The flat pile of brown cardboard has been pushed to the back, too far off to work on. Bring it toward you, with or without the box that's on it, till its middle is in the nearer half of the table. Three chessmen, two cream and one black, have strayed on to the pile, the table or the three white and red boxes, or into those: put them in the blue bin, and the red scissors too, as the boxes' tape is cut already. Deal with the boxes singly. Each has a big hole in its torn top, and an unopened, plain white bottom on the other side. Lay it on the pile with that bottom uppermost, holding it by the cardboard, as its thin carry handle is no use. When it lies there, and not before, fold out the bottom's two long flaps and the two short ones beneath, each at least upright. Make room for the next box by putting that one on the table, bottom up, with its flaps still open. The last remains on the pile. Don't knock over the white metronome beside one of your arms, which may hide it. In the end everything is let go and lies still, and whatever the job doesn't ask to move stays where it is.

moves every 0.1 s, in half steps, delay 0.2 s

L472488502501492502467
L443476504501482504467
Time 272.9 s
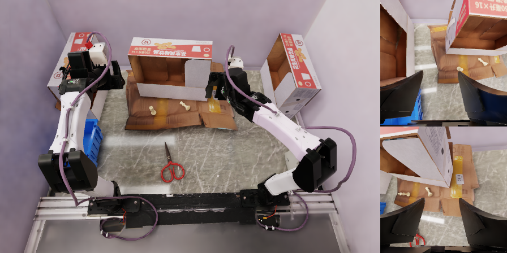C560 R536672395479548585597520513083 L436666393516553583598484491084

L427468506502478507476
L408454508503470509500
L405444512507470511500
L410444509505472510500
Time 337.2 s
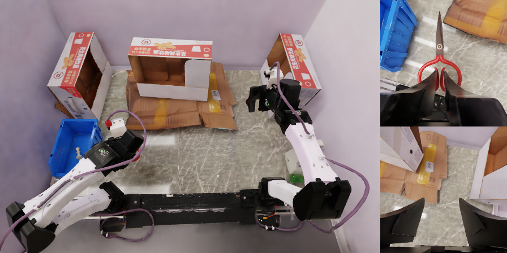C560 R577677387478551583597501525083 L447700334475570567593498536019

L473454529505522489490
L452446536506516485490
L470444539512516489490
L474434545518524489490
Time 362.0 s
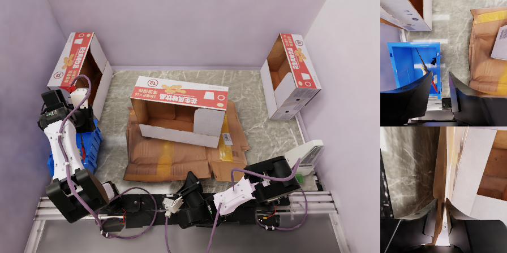C560 R507718319453531583483405526022 L412691355502579561600497500040

R499504498
R499504498
R498504499
R498504499
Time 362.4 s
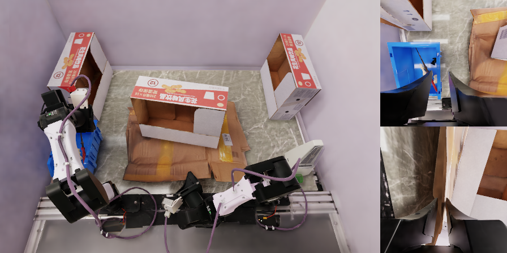C560 R507718318454531583484405526022 L412691355502579561600497500040

R498504499
hold
R498504499
hold
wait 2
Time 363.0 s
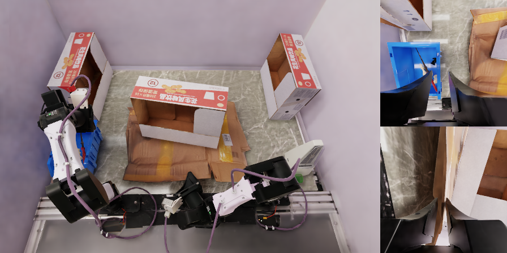C560 R507718318454531583484405526022 L412691355502579561600497500040

hold
R500502500500498500540 L521498506501498484460
R500502500500498500540 L543496511499498468460
R520494481500490500540 L556494514500498458474
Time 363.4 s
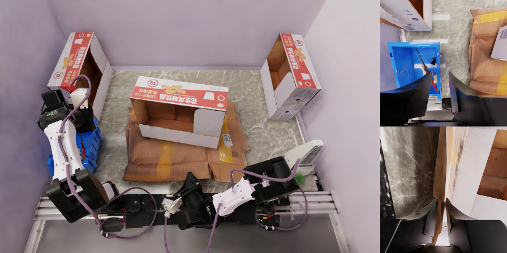C560 R507718318454531583484405526023 L412691355502579561600497500034

R543488461501480496509 L564488517501500452500
R566480445502472494505 L567476522505500454500
R557478461501480498500 L553470520508500465500
R558460488493486504500 L559466526508500459500
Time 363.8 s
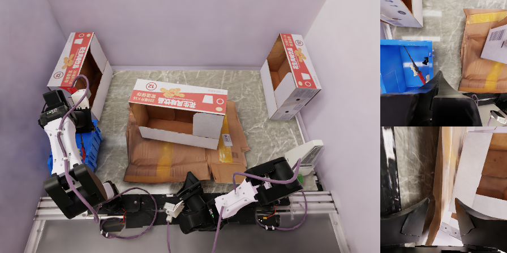C560 R508718313448531580483405525065 L417693355513580558598483502000

R561452512486490506500 L569466529508502452500
R564440538477494508500 L576466531508502446500
R552434549467496511500 L580466532509504442500
R537458544472496504500 L571464529508504450500
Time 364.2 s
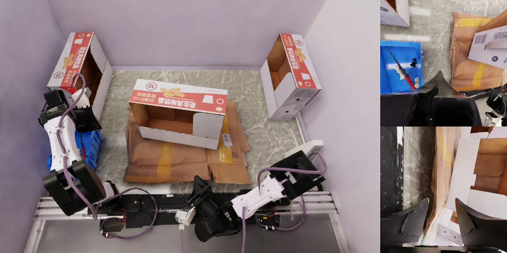C560 R514710309439530573486405528066 L423693357525577559594467504000

R538478555471496498500 L571464529508504450500
R540490554471492493500 L574466532509504448500
R535500544476492491500 L562468529509504455500
R537492544470490497460 L566472530508506450500
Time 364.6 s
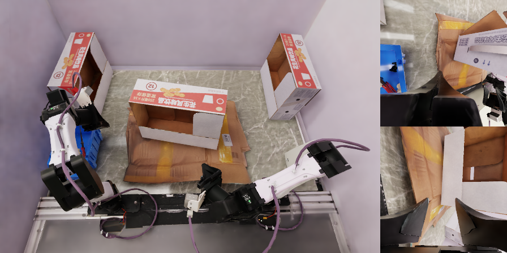C560 R519697316435532569502410544066 L430691359539570559585448505000

R535494544467488499460 L568476531506506445500
R528502533472488496460 L560480524505506454500
R532492534467490505473 L560478528505508449500
R529490527464486510477 L561474533508508446500
